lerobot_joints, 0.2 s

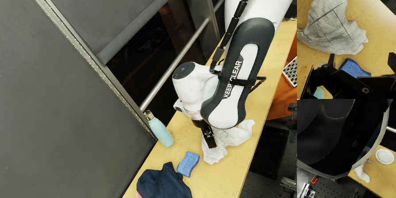R joints -10 43 13 -113 -19 156 -18, 594 52 160, 2 2 -100, -58 81 1, 88. Camera 332 358 777, 67 -44 -60, -73 -51 -45
{"j1.pos": -9.7, "j2.pos": 42.8, "j3.pos": 13.0, "j4.pos": -113.4, "j5.pos": -19.4, "j6.pos": 156.0, "j7.pos": -18.2, "grip.pos": 100}

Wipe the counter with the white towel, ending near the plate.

{"j1.pos": -7.2, "j2.pos": 43.9, "j3.pos": 12.3, "j4.pos": -110.5, "j5.pos": -19.0, "j6.pos": 153.0, "j7.pos": -15.6, "grip.pos": 100}
